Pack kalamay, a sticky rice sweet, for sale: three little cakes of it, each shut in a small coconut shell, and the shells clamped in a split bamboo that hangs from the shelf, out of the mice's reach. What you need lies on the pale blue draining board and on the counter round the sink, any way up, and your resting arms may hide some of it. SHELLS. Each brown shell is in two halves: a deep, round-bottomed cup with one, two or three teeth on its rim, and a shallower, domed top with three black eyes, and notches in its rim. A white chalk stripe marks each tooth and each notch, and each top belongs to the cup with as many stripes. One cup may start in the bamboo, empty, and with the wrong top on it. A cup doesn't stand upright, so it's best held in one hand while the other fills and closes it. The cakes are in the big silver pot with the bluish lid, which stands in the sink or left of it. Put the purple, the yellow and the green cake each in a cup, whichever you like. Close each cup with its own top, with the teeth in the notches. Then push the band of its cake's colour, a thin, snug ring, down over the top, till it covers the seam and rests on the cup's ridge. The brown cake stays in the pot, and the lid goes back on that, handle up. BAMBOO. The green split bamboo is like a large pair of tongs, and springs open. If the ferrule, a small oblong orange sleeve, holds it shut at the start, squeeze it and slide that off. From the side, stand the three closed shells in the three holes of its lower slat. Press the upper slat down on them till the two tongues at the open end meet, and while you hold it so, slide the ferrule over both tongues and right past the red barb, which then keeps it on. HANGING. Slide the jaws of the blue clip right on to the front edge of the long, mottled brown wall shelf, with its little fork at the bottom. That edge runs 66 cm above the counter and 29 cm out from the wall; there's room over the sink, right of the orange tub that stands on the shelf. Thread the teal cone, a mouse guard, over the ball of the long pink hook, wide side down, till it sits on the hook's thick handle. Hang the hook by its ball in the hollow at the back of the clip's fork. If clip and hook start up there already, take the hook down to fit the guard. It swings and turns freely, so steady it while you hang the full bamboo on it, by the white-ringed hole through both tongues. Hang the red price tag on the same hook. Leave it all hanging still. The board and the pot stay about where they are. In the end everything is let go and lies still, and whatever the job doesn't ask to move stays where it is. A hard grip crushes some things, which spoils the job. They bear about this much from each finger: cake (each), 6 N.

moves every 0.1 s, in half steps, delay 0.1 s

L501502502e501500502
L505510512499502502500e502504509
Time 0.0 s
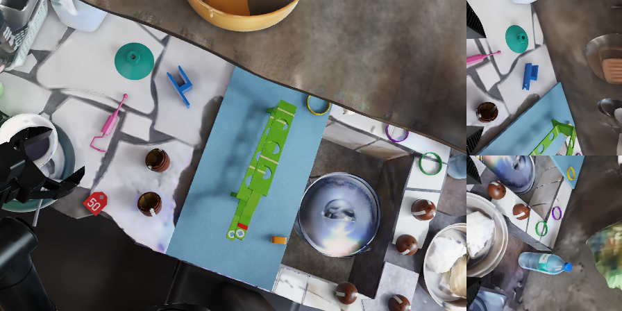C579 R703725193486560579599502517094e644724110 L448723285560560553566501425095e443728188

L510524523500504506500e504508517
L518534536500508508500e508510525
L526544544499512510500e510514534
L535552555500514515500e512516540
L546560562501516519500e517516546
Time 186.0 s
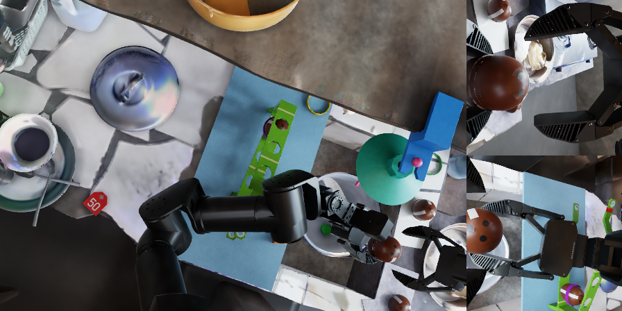C579 R619731230438575522533499595082e673709139 L619746230574549454448499415059e494735243

R509476496
R506482500
R504492501
hold
hold
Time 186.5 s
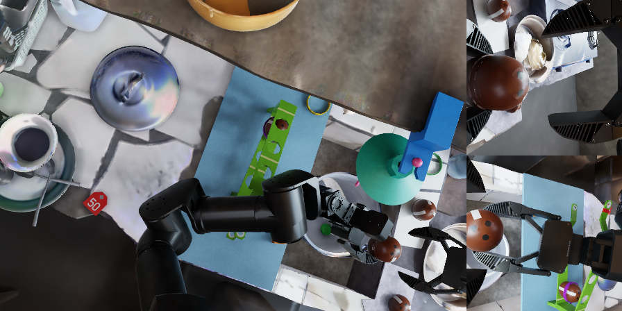C579 R620728230438575522533499595082e674708141 L619746230574549454448499415059e494735243

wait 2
R506496518503498503500e501502511
R522496557511494505500e503508536
R534500585515490506500e506510555
R529504572509492504500e505506551
R514504535e503502528
R502500509
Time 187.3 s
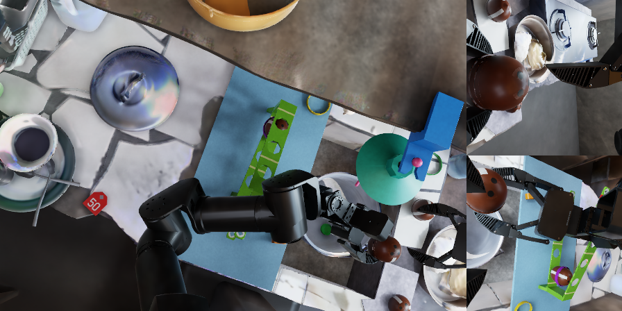C579 R625728244435572524527492596082e675709148 L619746230574549454448499415059e494735243

hold
hold
hold
R498502508501500502500e499504504
R495508526502504509500e495512511
R491516551504510517500e490522522
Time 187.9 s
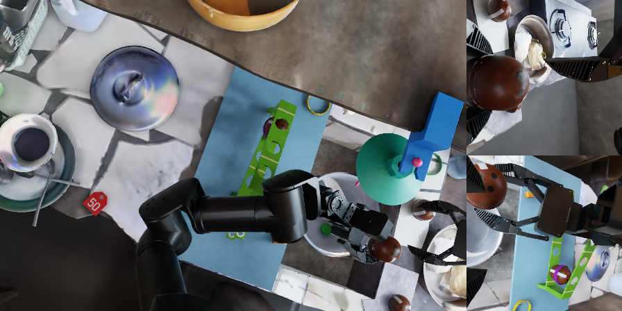C579 R625728246433570526528492596082e674711151 L619746230574549454448499415059e494735243

R484526576504514524500e485532535
R477538597505518530500e479538548
R468548614502522533500e474540559
R459562626500524533500e471538573
R447574633496524530500e466534584
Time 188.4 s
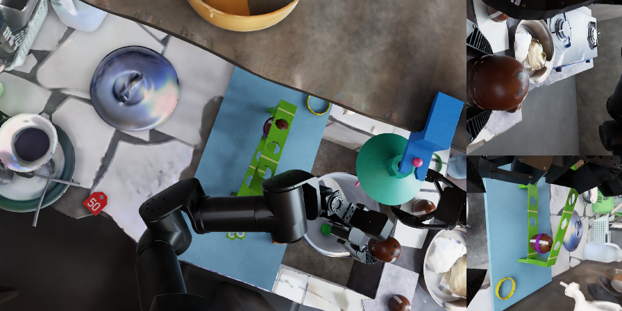C579 R619738272423549541546498589082e668719163 L619746230574549454448499415059e494735243

R437586632492526525500e460528591
R431596629491526518500e456520596
R429602620489524510500e452510597
R436608611487524501500e450500598
R445602599489524493500e451490593
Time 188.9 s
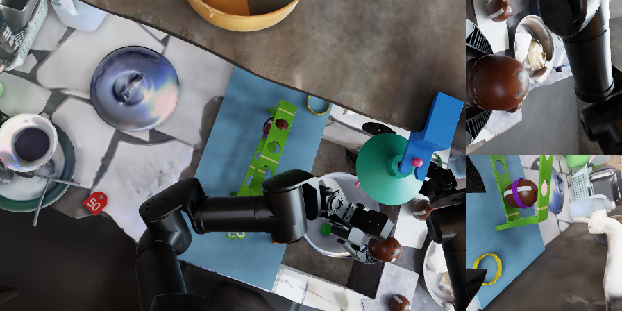C579 R602762305428542556566512575082e658723186 L619746230574549454448499415059e494735243

R465596588491524485500e453484585
R482584576493520480500e456480575
R498566564497518479500e459478564
R509548554499516479500e468478550
R513534538500512484500e476482535
